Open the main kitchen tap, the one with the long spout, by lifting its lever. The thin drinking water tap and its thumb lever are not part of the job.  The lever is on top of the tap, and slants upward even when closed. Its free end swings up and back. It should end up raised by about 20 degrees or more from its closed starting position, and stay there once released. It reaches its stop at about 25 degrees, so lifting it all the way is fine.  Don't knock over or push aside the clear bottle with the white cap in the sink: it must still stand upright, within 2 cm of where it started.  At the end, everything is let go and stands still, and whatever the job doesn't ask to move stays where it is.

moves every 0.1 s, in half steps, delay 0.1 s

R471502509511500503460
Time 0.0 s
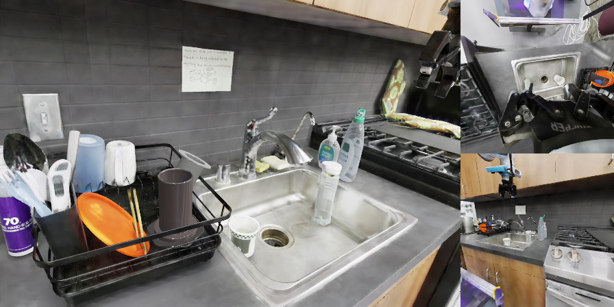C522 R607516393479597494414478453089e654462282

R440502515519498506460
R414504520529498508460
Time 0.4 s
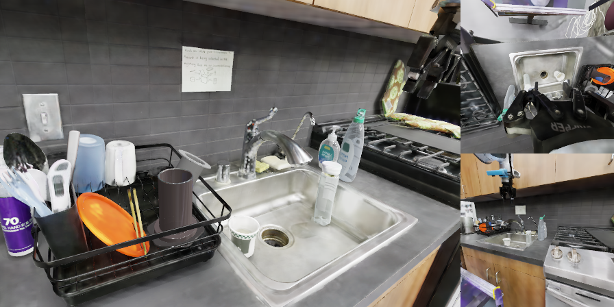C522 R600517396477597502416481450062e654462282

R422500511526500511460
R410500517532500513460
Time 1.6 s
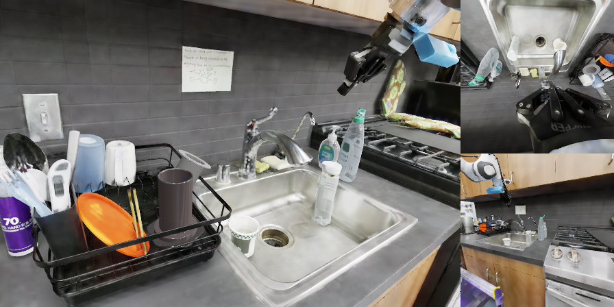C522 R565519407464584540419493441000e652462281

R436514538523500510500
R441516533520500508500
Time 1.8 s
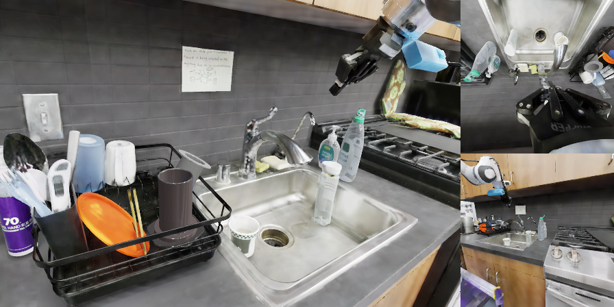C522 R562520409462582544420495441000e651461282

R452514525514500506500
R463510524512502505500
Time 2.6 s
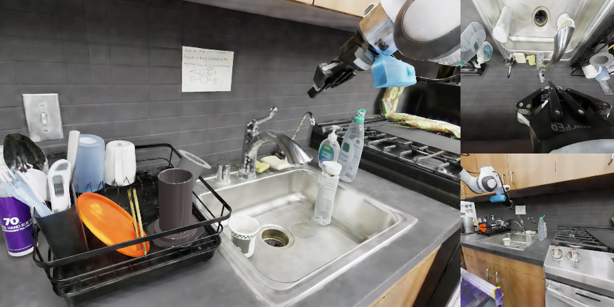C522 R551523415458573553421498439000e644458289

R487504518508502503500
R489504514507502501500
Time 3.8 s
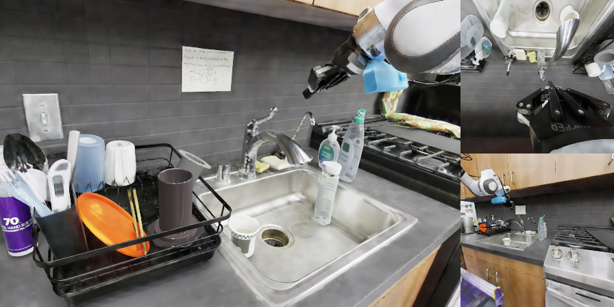C522 R549524418457570557420500440000e642457291

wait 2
R490522516
R482546534
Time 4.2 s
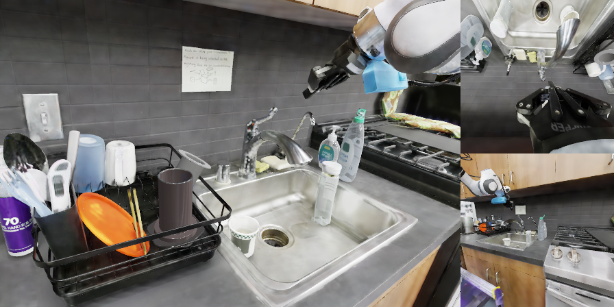C522 R549524418457570557420500440000e642457291

R473568548
R477560543
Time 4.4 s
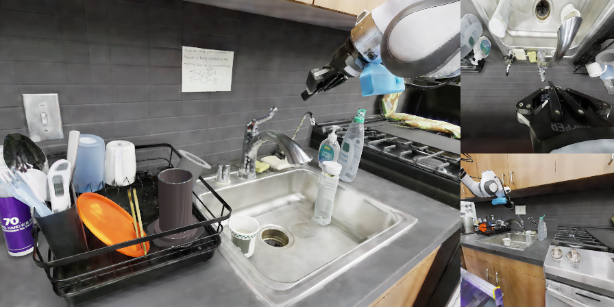C522 R549525419457570557420500440000e641457293

R470560551
R465554559
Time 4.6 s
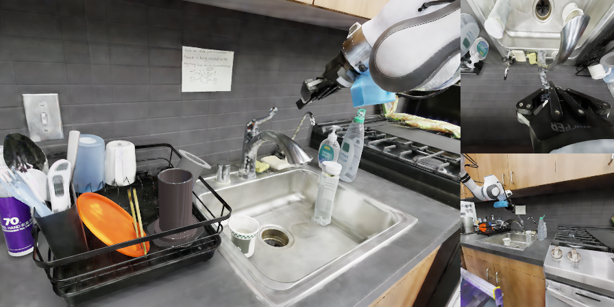C522 R547531421457570557420500440000e638456298

R459554569
R467540558
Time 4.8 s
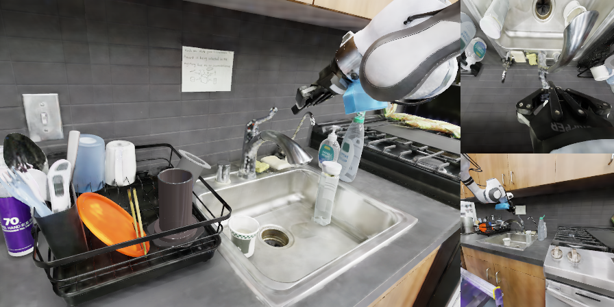C522 R545537425457570557420500441000e634456303

R463538564
R460532570
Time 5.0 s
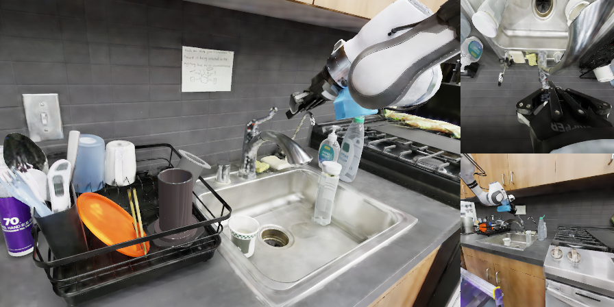C522 R543541428457570557420499441000e630456309

R460518570
R462506569
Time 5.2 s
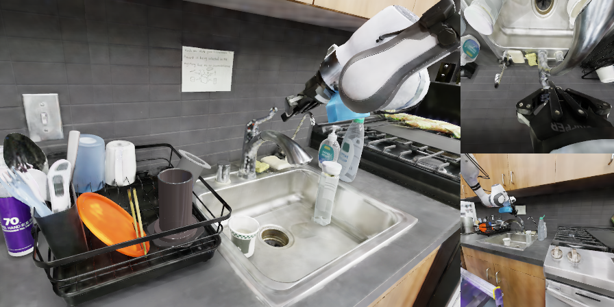C522 R540543432457571557419499441000e627456313

R463488564
R463472560
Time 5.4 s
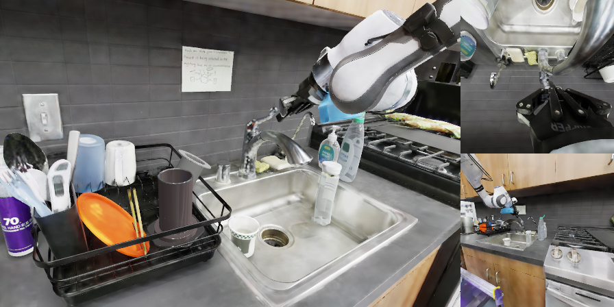C522 R538544436457570557420499441000e625457317

R469468550
R473470543
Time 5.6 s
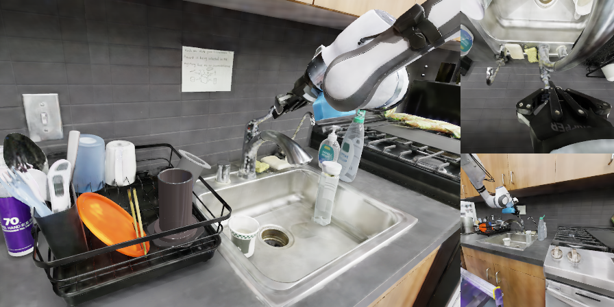C522 R536543438457570557420500440000e623457320

R476472537
R479476533
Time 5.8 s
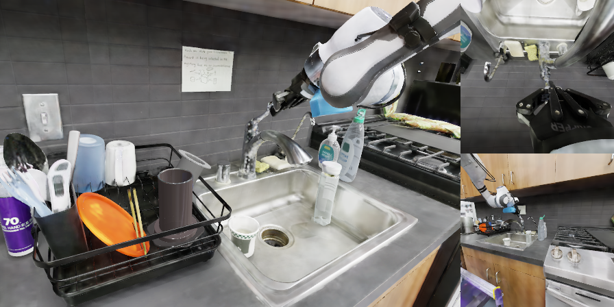C522 R534542441457570557420500440000e622458321

R481478532
R481480532
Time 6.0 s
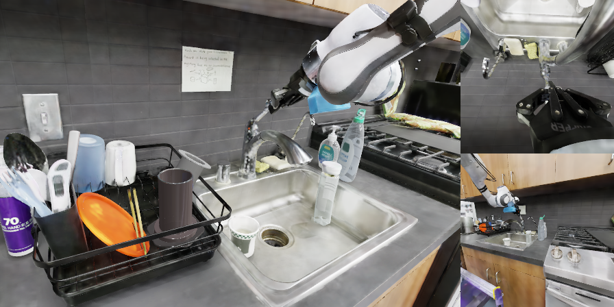C522 R533540442457570557420500440000e622458322

R483480532
R485484528
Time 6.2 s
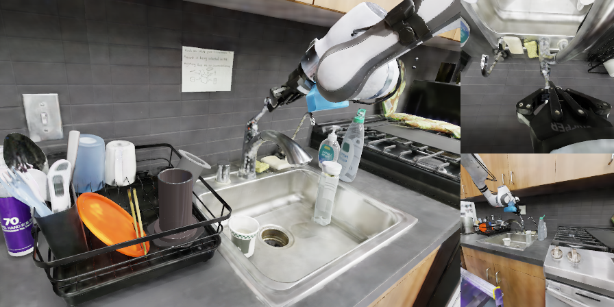C522 R533539443457570557420500440000e622458322

R487488523
R490492519
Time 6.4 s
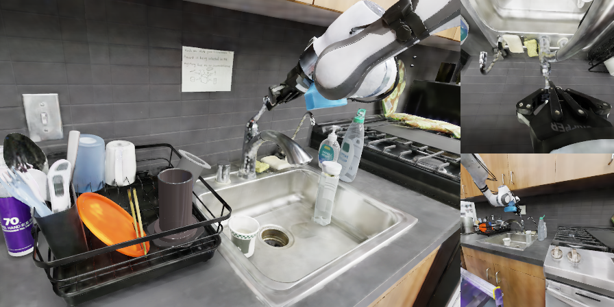C522 R532539444457569558420500440000e621458323

R492494515
R494494514
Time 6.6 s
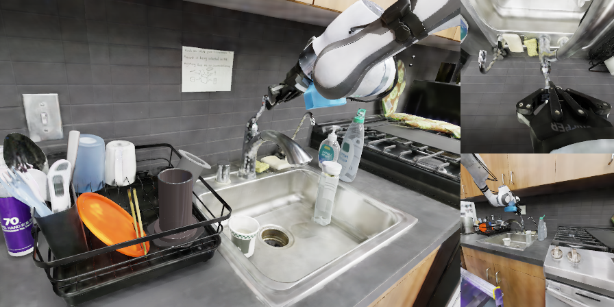C522 R532539445457569558420500440000e621459323

R494494514
R495494512
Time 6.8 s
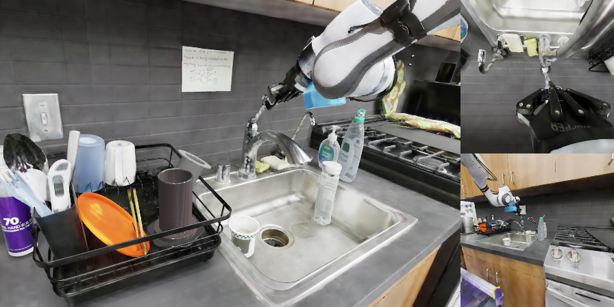C522 R531538445457570557420500440000e621459324

R497494511
R497496508
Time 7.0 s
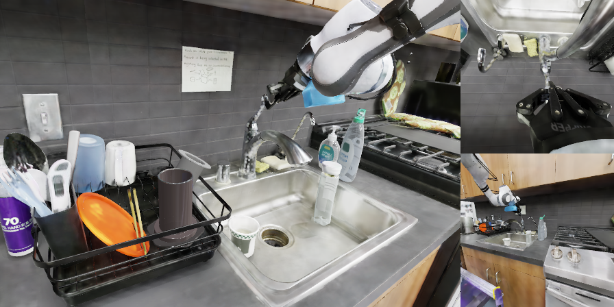C522 R531538445457571557420500440000e621459324

R497496508
R497496508
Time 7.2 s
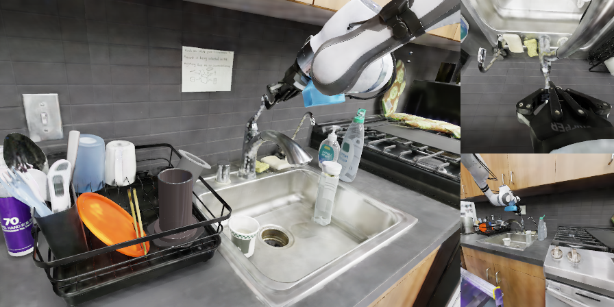C522 R531538445458571556420500440000e621459324

R497496508
R497496508
R497496508
R497496508
R497496508
R497496508
R497496508
R515484485500502500540
R530474462500502500540
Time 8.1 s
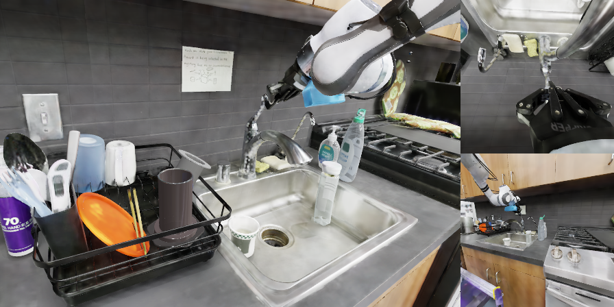C522 R531538445458571556420500440002e621459324

R532474461500502500540
R549460434500500500540
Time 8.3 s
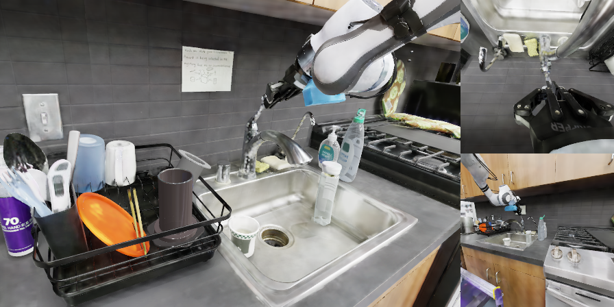C522 R531538445458571557420500440012e621459324

R564452406497500499540
R568452397497500499540
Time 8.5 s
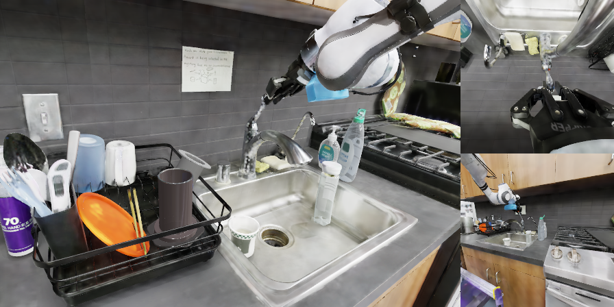C522 R533535445458570558420500441029e622458322

R567452395497500499540
R554472413497500499540
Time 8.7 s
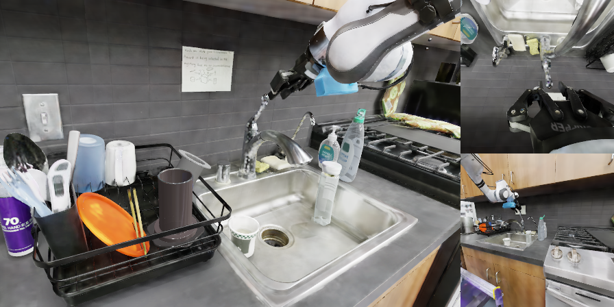C522 R536529440458570558419501441051e627456315

R539492432496500500534
R528510449496500500525
